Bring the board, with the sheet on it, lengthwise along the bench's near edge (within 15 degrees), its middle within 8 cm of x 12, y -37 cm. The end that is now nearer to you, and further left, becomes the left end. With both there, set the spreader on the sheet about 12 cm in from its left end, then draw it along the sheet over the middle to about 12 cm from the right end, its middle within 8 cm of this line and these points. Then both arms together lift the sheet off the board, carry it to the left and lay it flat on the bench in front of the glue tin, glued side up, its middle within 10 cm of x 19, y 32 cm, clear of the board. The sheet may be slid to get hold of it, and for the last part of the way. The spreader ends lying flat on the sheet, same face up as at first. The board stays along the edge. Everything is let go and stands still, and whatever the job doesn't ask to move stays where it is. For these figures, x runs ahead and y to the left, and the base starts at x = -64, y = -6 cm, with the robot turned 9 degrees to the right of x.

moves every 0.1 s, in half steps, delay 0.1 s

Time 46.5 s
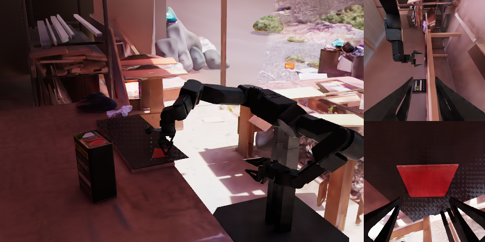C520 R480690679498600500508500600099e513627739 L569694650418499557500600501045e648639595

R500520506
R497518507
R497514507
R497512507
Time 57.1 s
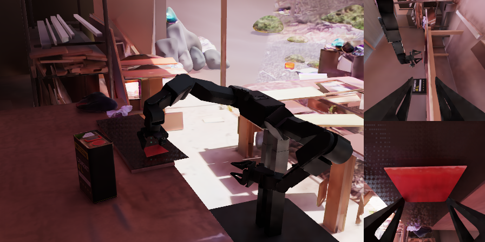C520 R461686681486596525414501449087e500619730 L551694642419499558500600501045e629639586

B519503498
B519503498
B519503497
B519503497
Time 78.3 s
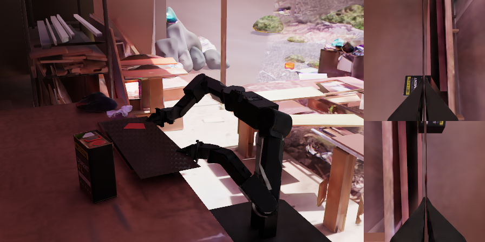C520 R450683760427500432501400499001e525645844 L492685664401499517499600501001e590718609

R530518422 L529512421
R533518420e459526477 L527510418499498497500
R533520420e458530474 L526512418
R534522423 L524516417
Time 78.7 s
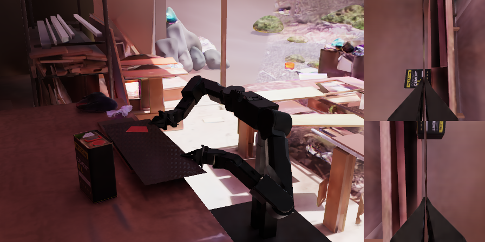C520 R455683746427500432501400499001e518648840 L498684651402498518498600501001e604712602

R533518420499498496499 L524514417
R535518421 L524512415
R536520419499496496499 L523514413497496497499
R537522420499496496499 L522514415e566442475
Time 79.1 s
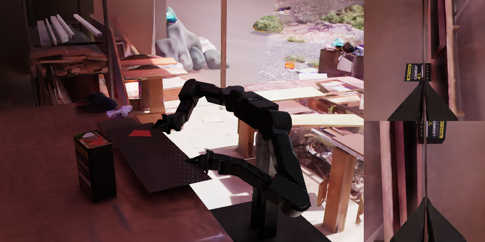C520 R460683733426499433501400499001e509652833 L502684637402497518498600501001e617703597

R537522420500496494499 L522514415498496495499
R537520420500494494499 L523512413498496495499
R537516420499494496499 L523514413
R540518419501496496499e452544438 L523512413
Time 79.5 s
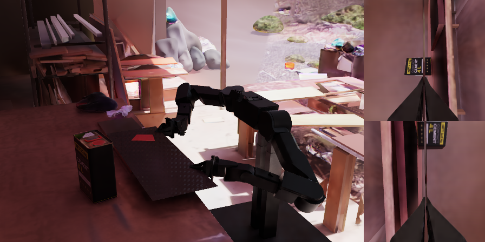C520 R465684719425500434501400499001e500656823 L507685624402498519498600501001e628694593

R540518419499496496499e454548432 L523512413498496495499
R540520419498494495499 L525510413
R540518419499494496499 L525510413499496497499
R540516419499496496499 L523510413
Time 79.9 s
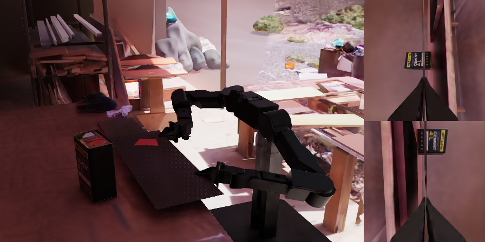C520 R470684706425500434501400499001e491661810 L512685610402498520498600501001e636686593

R543516418499496496499 L523510413
R540516419499494496499 L524506411498496495499
R538516418499494496499 L526508411
R536518417e477546411 L526508411
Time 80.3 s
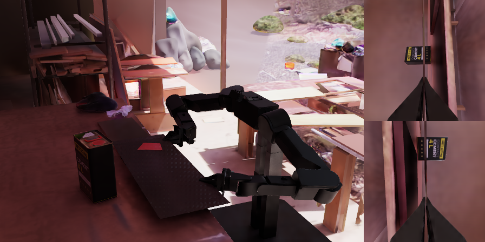C520 R476684693424500435501400499001e485666795 L516685596402498521498600501001e640681593

R537516416e482548408 L526510411499496496499
R539520416500498494499 L523510413
R539518416 L524508411
R537518416 L525508413497496497500
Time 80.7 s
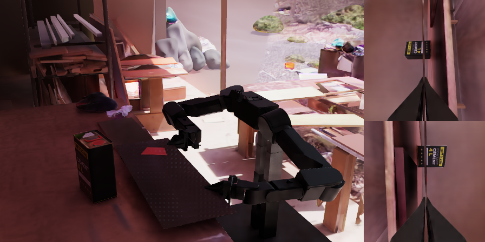C520 R482683679424499435502400499001e481671779 L521686582402498522498600501001e642678592

R536518417e502548411 L528508412498496495500
R538516418e510554414 L527508414499496496500
R540518419498498493499 L525506413
R538516418 L525504413
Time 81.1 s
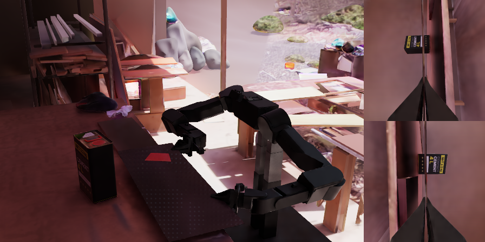C520 R487685665424501435501400498001e482677764 L526687568402499522499600501001e641677592

R536518419 L523504413
R537526420499500496499e527556418 L525512413
R539530421e535564421 L527518414499496497499
R539536421498500493499 L527520414
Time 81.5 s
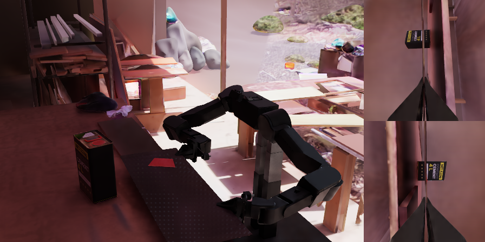C520 R493686651424500435501400499001e485682749 L530688554403498523498600501001e638677590

R537530422 L527518414
R535528428 L526518418499496496499
R530528447e536546453 L519518443499496496499
R528530459e536552466 L518520451499494497499
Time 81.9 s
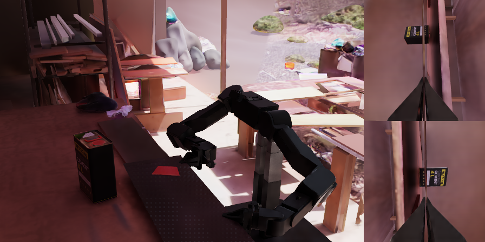C520 R496688639424498435503400500001e489687738 L533689542403498524498600500001e632677588

R524538464501500492499 L518526457
R524530462 L518524457501494496499
R520530473 L513522469501494498499
R518534481e528540487 L510524478
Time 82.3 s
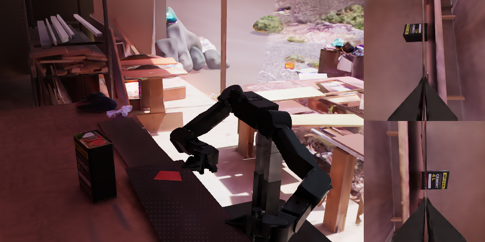C520 R498691635424499435502400500001e493693734 L535692537403498524498600500001e629679587

R516536486e528544493 L510530484
R519536490501500492499 L509526486499496496500
R515528488 L509520488
R515526488 L509518488
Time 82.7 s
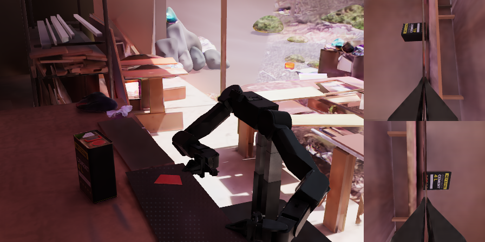C520 R499694634424499435501400499001e495697734 L535696537403498524498600500001e627681587

R516524491 L509516488
R516524491e523532496 L509518488
R516524491e523534496 L509516488
R516526491500500494499 L509516488
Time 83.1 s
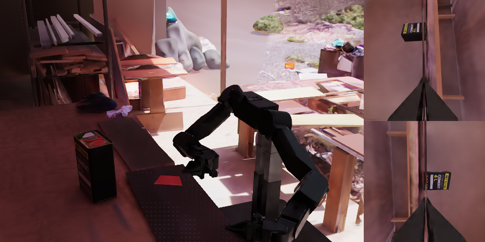C520 R499696634424499435501400499001e496698735 L535698537403498524498600500001e627681587

R514516490 L509510488
R514514490 L509508488
R514514490 L509508488
R514514490 L509508488
R514514490 L509508488
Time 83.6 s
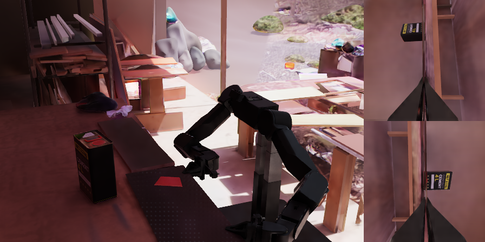C520 R499697634424500435501400499001e497700735 L535698536403498523498600500001e626682587

R512512491 L505506491
R508508495 L505504493
R508504496 L503504497
R505502498 L503504499
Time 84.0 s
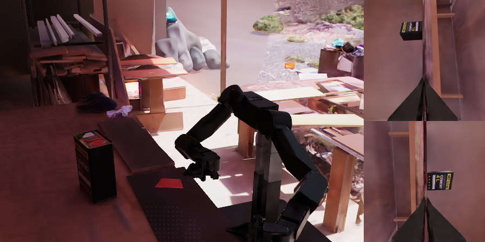C520 R500698633424501436500400499001e498701734 L535698535403499522498600500001e626682587

R505502498 L503504499
R505502498 L503504499
R505502498 L503504499
R504502499 L502506501
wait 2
R500502500502500501524 L500502500501500498524
R500502500500500500524 L500502500501500498524
R497502501500500500517 L501500503500502500518
R494504504 L499498504
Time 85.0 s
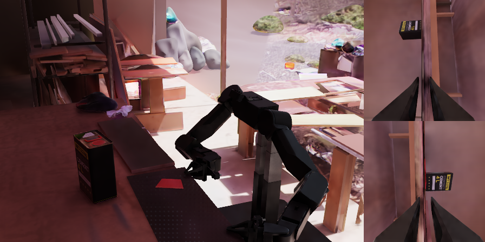C520 R501698633424501435499400500024e499701733 L536699535402499522499600500024e626682587

R494504504
R492504504
R492502504
R497502503
hold
R499500502 L501498503
R501500503 L503500503
R520500509 L523500508
R537500516 L539500514
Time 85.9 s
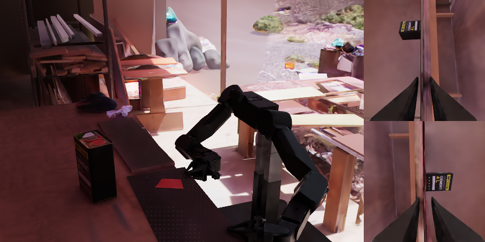C520 R501698633423501436500400500024e499702734 L537700536402500522500600501024e628681588

R539500510e520530503 L530494511
R538500507e525534503 L522488510
R532500512 L524490511
R533490508 L528494512
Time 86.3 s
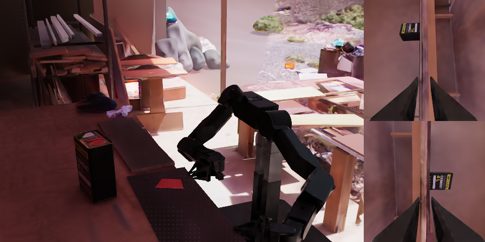C520 R507700636423502436500400498024e502706734 L544701538402501522501600501025e633680589

R532488505 L520490509
R531492503e527530497 L516488508
R532494501e530534498 L512488507
R531496503496498494500 L512488507
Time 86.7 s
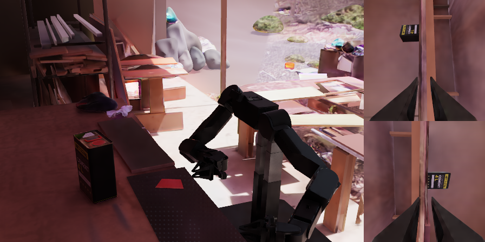C520 R510700638423502436500400498024e504709735 L548701539402501522501600501025e637678590

R525486501 L512488507
R525486501 L512488507
R522490499e524524498 L507488505
R518492498e524524498 L501488503
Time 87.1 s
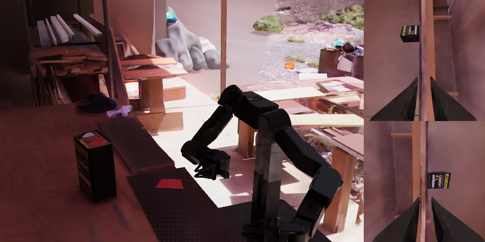C520 R513699638424500436502400498024e507712735 L550701540402501522501600501025e640678591

R513494500496500494500 L497486501
R508486496 L498488499
R508486496 L498488499
R508486496 L500492500
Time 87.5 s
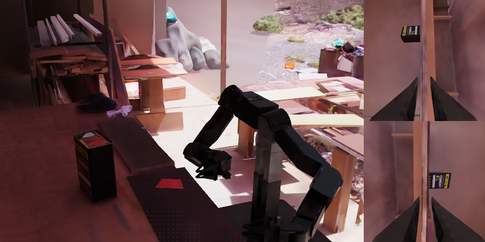C520 R514700638423501436500400498024e509714735 L550701540402501522501600500025e640677591

R505490498 L500494500
R503494499
hold
hold
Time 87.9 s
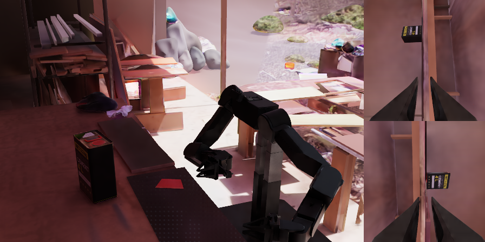C520 R514699638424501435500400499024e509714735 L550700540402500522500600500025e640677591

hold
hold
hold
hold
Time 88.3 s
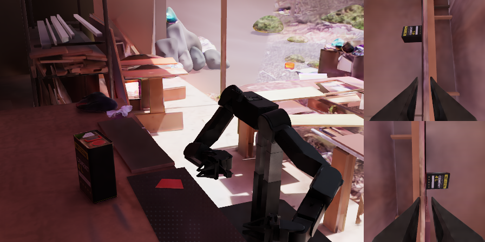C520 R515699638424501435500400500024e509714735 L550700540402500522500600500025e640677591

hold
hold
hold
hold
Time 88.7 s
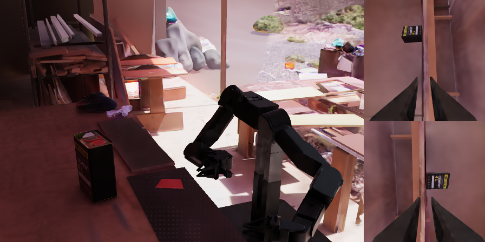C520 R515699638424501435500400500024e509714735 L550700540402500522500600500025e640677591

hold
hold
hold
hold
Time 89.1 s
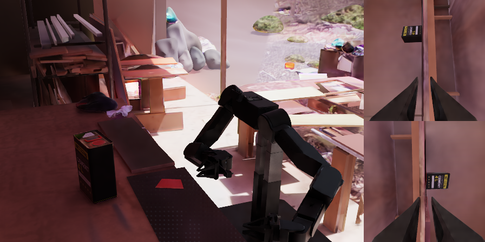C520 R515699638424501435500400500024e509714735 L550700540402500522500600500025e640677591

done
